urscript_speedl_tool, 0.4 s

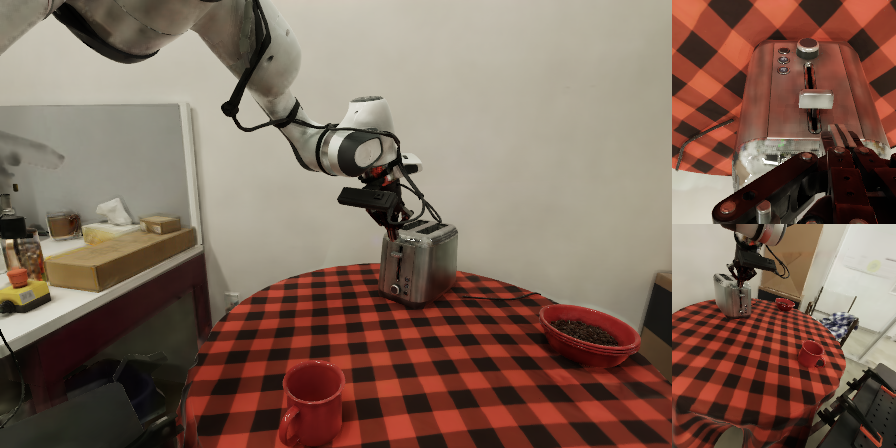R 146 237 806, 24 92 30, -76 -1 66, 0. Camera 424, 0 25 97, 100 0 0

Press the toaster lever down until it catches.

speedl(in_tool([0.000, -0.002, -0.002, 0.01, 0.00, 0.01]), a=5)
rq_move(255)
